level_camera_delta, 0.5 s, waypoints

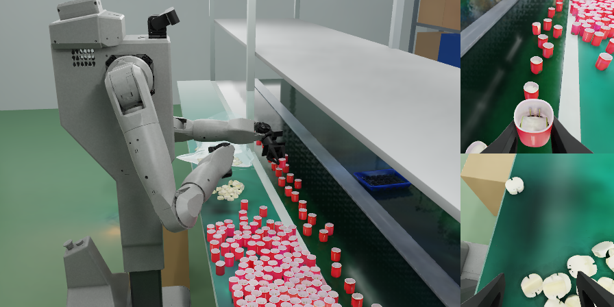R -65 809 1920, -20 75 63, 95 0 31, 63. L 219 753 1955, 32 38 -87, -94 0 -35, 29. Camera 876, 0 34 94, 100 0 0

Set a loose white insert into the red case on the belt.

R464503564496471497484 L500500500500500500490
